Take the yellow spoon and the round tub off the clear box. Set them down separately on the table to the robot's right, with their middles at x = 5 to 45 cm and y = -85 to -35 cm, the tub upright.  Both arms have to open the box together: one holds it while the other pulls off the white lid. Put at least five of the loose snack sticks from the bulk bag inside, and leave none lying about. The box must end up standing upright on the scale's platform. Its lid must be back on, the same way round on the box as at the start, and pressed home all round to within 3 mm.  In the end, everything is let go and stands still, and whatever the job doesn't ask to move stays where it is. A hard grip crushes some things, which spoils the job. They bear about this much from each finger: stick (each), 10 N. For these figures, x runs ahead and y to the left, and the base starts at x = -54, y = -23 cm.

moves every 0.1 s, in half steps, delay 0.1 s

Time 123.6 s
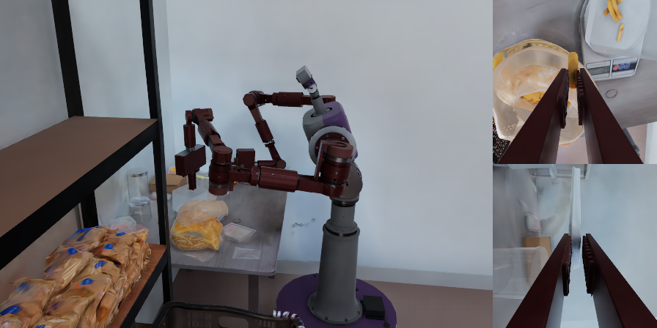C520 R469685744401496484504400501009e509613792 L444681668501600499544500590007e481621587 E500536

L475496609
L475504609
L475512609
L487552568
L496590529
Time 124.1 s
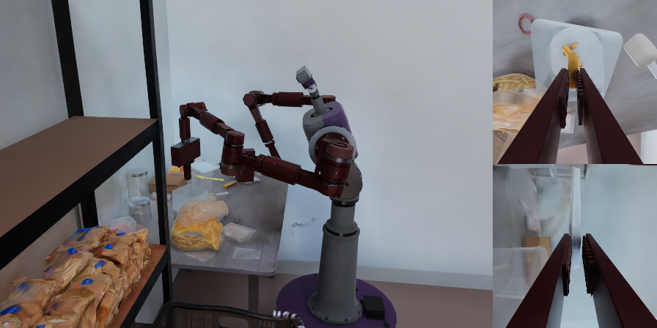C520 R469685744401496484504400501009e509613792 L437683696501600500545500589007e490620623 E500536

L499608508
L502610502
L502592500
L502574498
L502538498500500500511e497512494
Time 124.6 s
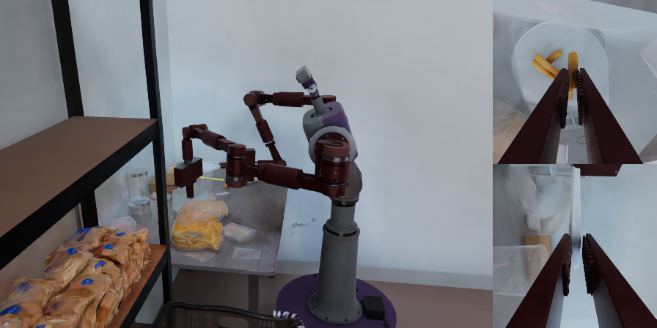C520 R469685745401496485504400501009e509613793 L438709699501600500545500589007e492633627 E500536

L500508500500500500511
hold
hold
hold
hold
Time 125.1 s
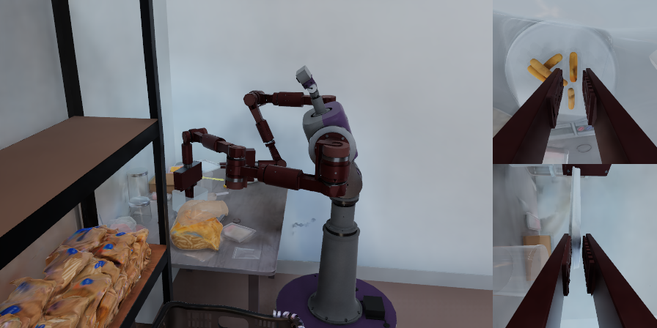C520 R469685745401496485504400501009e509613793 L437712699501600500545500589017e492633627 E500536

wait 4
L500470498
L500442498
L498418500
L498400500
L498396502
L498396502
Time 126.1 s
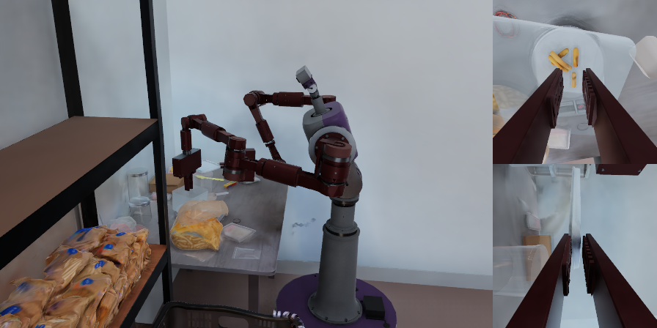C520 R469685745401496485504400501009e509613792 L437693698501600499545500589017e492624626 E500536

R506500469500498502492 L502410500503498506500e498442486
R512500440 L504424497503494510500e484444460
R516502415498494500492 L504454489504490514520
R520502400498494500492 L506480487505486518520
R521500394500494502492 L508490485507482521525
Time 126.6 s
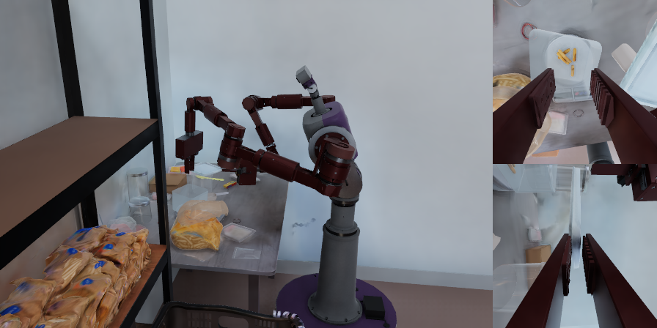C520 R472685731402495482505400501009e507617784 L438675698493600501539502592035e489611619 E500536

R523502394500494500492 L510492484508480525520
R520502398498494500492 L512492482508480527525
R516502401 L512492482508480527520
R490514433500498500492 L508494485507484521516
R466524460 L506496489505488518511
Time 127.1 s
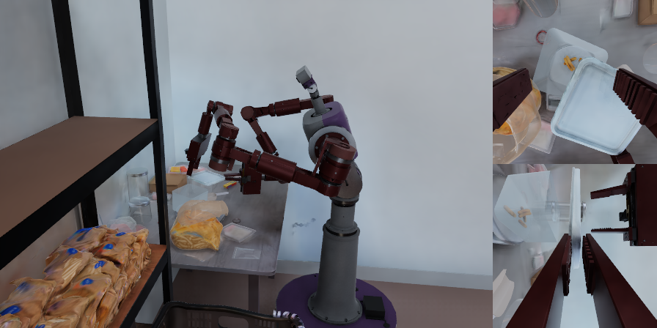C520 R476685704403494477506400502009e504625767 L442673694470595505520501598082e484607602 E500536

R459524480 L505498495501494510500
R458524486
R477514493
R496502499
hold
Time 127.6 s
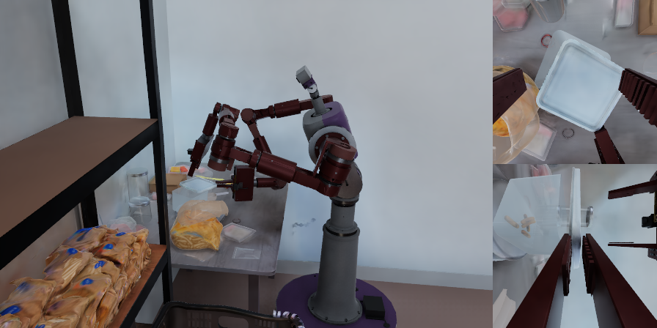C520 R467691700403494478506400501009e504627764 L443673692464593505516501599088e484605599 E500536

hold
R486510498500494502492
R471520498500490502492
R465520499500492502492
R467518497499492504492
R482512499
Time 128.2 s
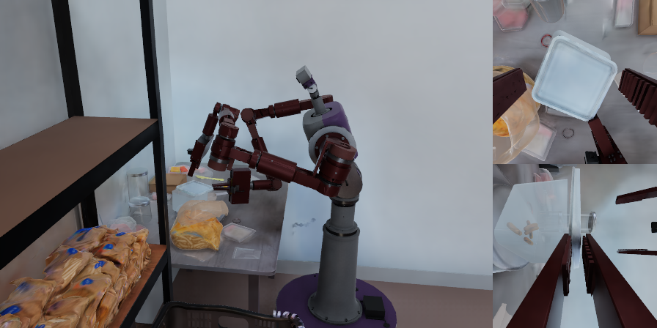C520 R462694698405492471508400503009e504627765 L443673692464593505516501599088e484605599 E500536

R496502501
hold
hold
R494506503
R489510506500502500492
R486506502
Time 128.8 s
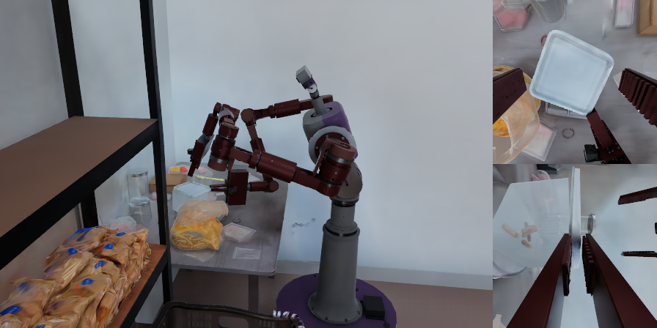C520 R460695698405490470509401504009e504628765 L443673692464593505516501599088e484605599 E500536

R486504498
R492506499
hold
hold
hold
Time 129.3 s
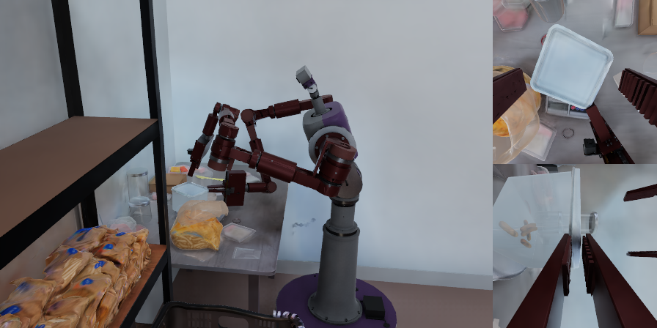C520 R458696698405490470509400503009e504628765 L443673692464593505516501599088e484605599 E500536

R500504500503500493492
R500504500505500489492
R498504500504500487492
R498506500504500487492
R498506502505502489492
R500508502505502489492
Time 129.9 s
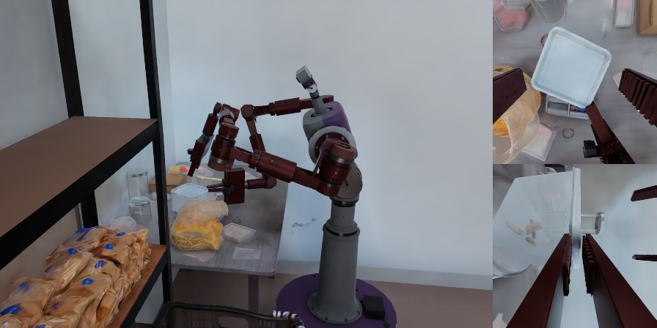C520 R457696698404499470501400501009e504623767 L443673693464593505516501599088e484605599 E500536

R500506500501500492492
R500504502
R500506502
R500506500
R500504500
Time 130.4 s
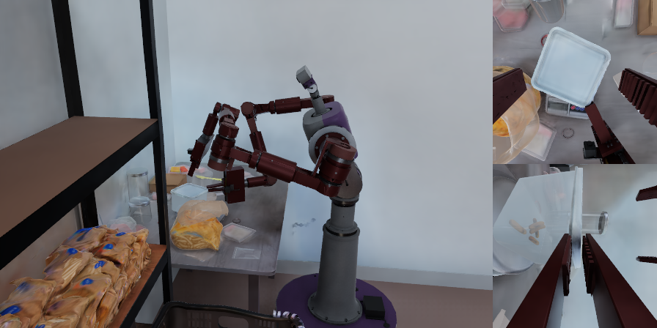C520 R457696698404503471497400500009e504620768 L443672693464593505516501599088e484605599 E500536

R500504502
R500506502
R500506500
R500504500
R500506502
R502506502
R500504502
R500504502
R502506500
R500506502
R500504502
R500504500502500500522
R500504500502500500522
R500506502500500500508
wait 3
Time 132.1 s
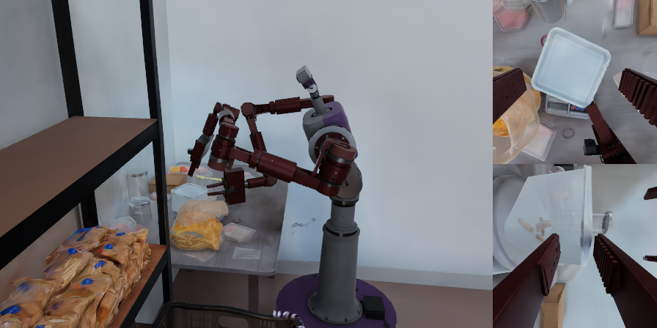C520 R457698698404505471495400499030e504621768 L443672693464593505516501599088e484605599 E500536

R515496504
R529492508
R542490512
R549490515
R544492514
R538494511
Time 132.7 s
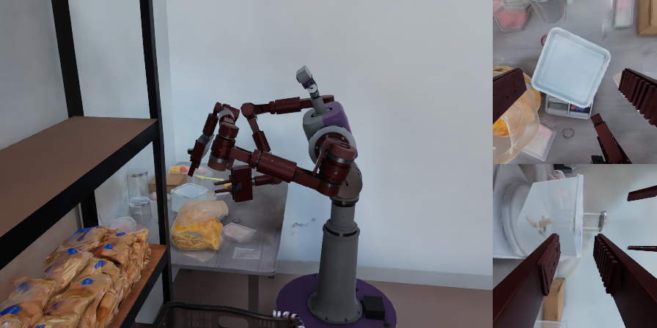C520 R467695701404505471495400499030e504621768 L443672693464593505516501599088e484605599 E500536

R519498505
R504500501e501494494
Re501492494
hold
hold
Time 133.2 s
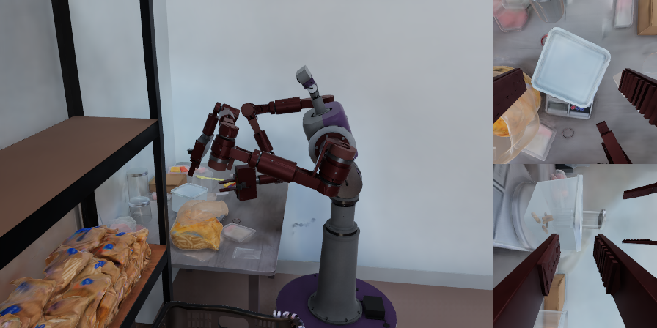C520 R470695703404505472495400498030e504622768 L443672693464593505516501599088e484605599 E500536

hold
hold
hold
hold
hold
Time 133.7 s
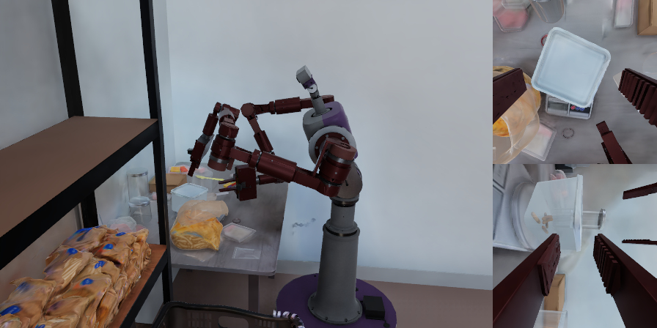C520 R470695703404505472495400499030e504622768 L443672693464593505516501599088e484605599 E500536

hold
hold
hold
hold
hold
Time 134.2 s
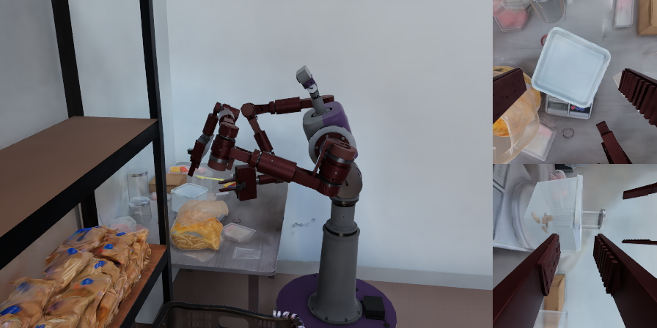C520 R470695703404505472495400499030e504622768 L443672693463593505516501599088e484605599 E500536

hold
hold
hold
hold
hold
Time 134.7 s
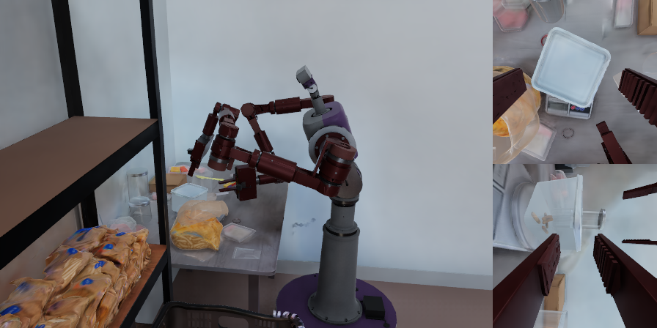C520 R470695703404505472495400499030e504622768 L443672693464593505516501599088e484605599 E500536

done
